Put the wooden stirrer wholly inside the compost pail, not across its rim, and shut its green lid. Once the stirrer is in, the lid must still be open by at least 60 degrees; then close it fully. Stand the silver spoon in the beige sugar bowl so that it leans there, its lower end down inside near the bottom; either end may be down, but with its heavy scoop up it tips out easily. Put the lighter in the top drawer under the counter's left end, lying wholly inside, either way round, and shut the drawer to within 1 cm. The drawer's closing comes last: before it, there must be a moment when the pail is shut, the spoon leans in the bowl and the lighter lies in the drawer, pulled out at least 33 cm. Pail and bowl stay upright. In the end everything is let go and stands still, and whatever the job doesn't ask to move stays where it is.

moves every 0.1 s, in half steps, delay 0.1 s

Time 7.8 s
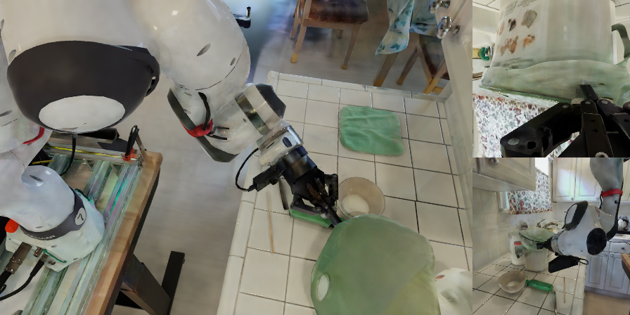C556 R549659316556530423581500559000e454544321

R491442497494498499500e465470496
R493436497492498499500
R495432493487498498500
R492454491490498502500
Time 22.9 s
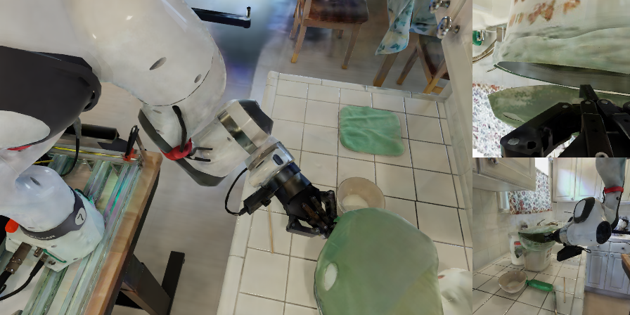C556 R544653300562525425577504564000e446538312

R469502450
R466502441
R463502435501498494500
R471500450e479490485
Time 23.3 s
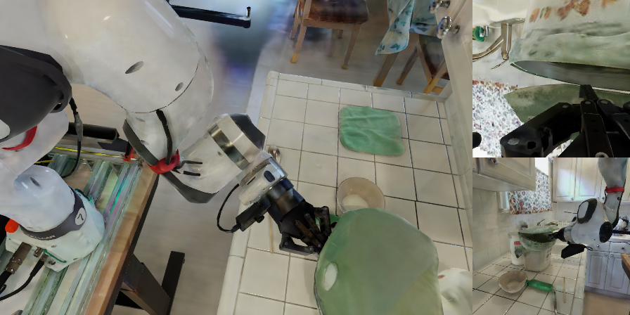C556 R540652290563522425576504565000e442535311

R478484467499498494500e477486494
R490468490497498492500
R499450504494496491500
R504436510492496491500
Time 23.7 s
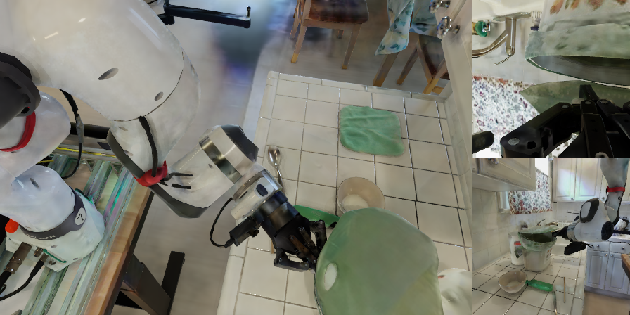C556 R538648286564519425575505566000e438533312

R509422507490494490500
R513414502488494490500
R520408499486494490500
R528406495484494491500
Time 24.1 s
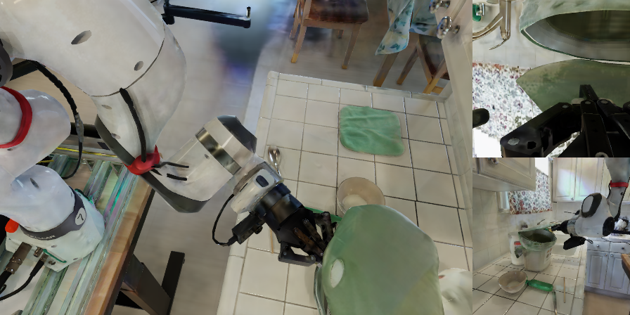C556 R540638286566512426574505567000e433530315

R535408494484494491500
R543412493485496492500
R551420491486496492500
R559424492488496492500
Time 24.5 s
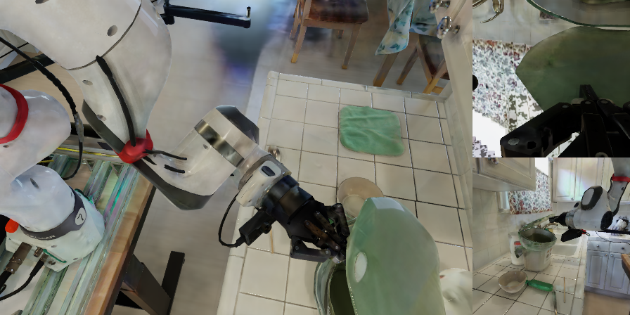C556 R545624285568502427572508568000e428527319

R565434491490496491500
R567442489490496491500
R565452487493498493500
R561462488493498495500
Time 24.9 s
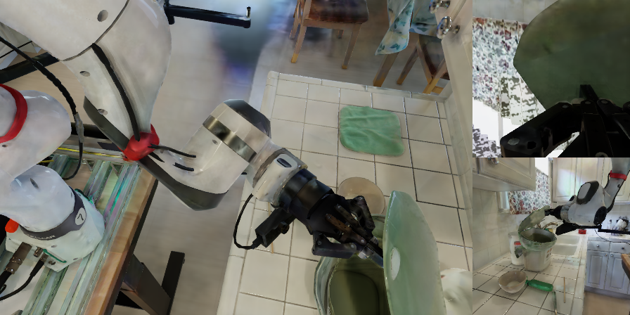C556 R552614283570495429571510570000e427527319

R547482490
R535498492
R527510493
R523514494
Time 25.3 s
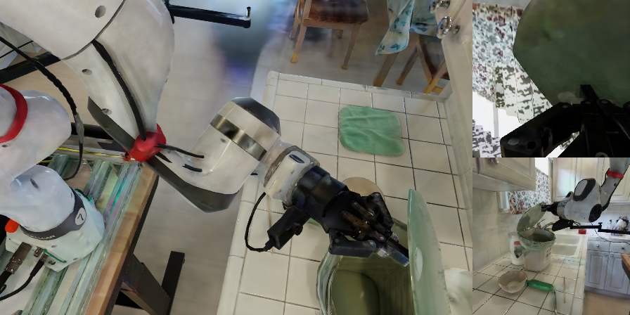C556 R555611283571493430571511570000e428527319

R522514496
R520514497
R514512498
R508508499
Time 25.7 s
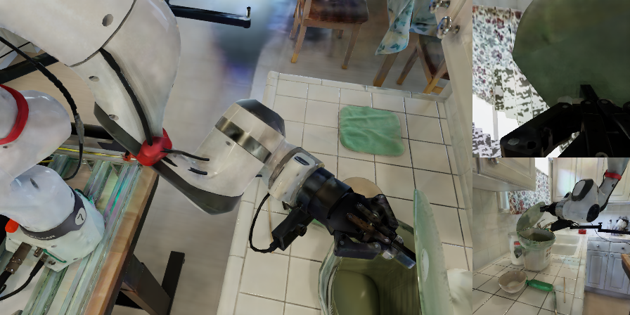C556 R557613282570494429571510570000e430528317

hold
R498494502
R497490505
R495490505
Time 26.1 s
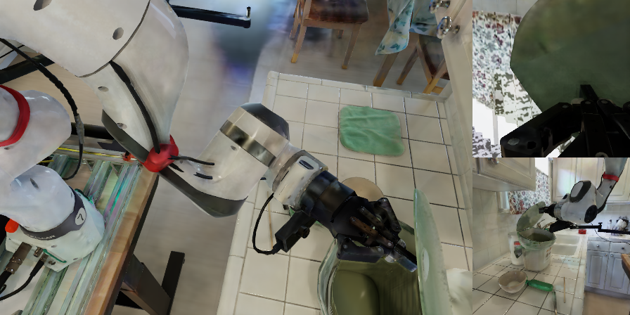C556 R558614282570495429571510570000e431529316

R495490505
R494492503
R494494501
R494494499
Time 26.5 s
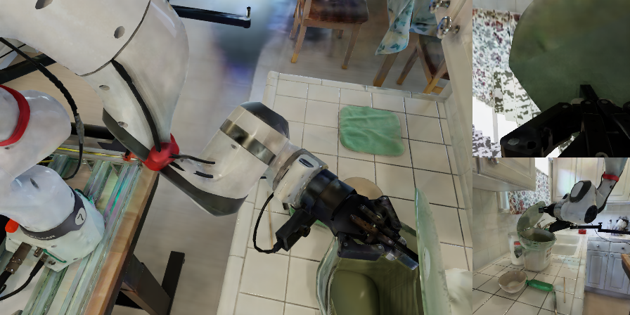C556 R558613282570494429571510570000e431529316

R494496499
R494496499
R494496499
R494498499
R494500499
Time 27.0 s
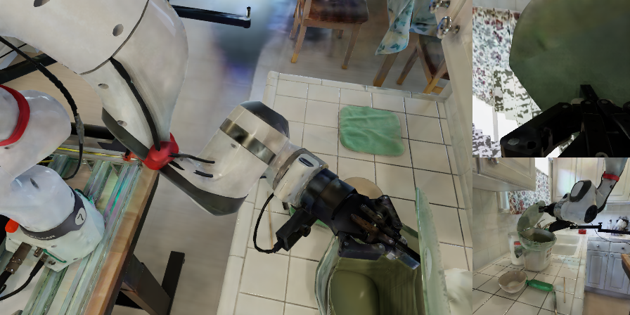C556 R558612282570493429571510570000e431529316

R494502501
R496504501
hold
R500504500
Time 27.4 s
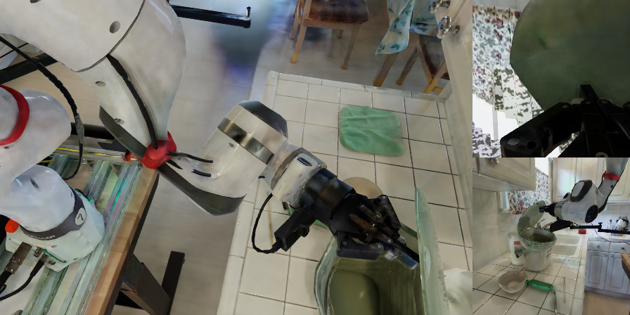C556 R557612282570493429571511570000e430529317

R500504500
R483512517
R464518537
R450538549509502503514
R443548556515504506506
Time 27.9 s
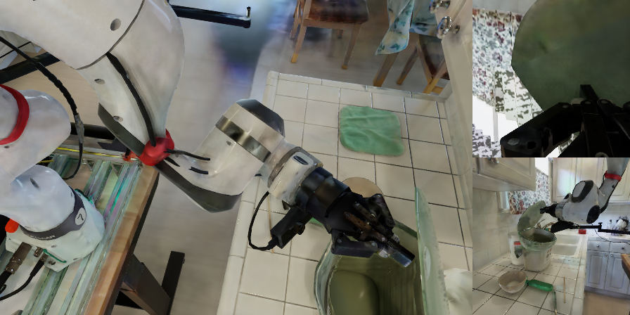C556 R554616286570496429571511569003e430528318

R440554555521506507500
R458538538517504503494
R463546533521504507507
R464560528528504511507
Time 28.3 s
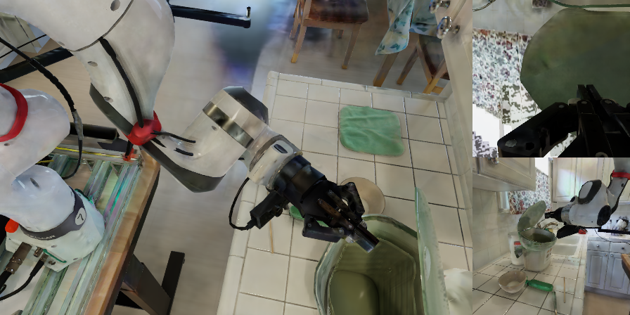C556 R547623292568505426573508568006e428527322

R466566528531506513506
R463570535533506515506
R462574537535508514506
R465568534533506515505
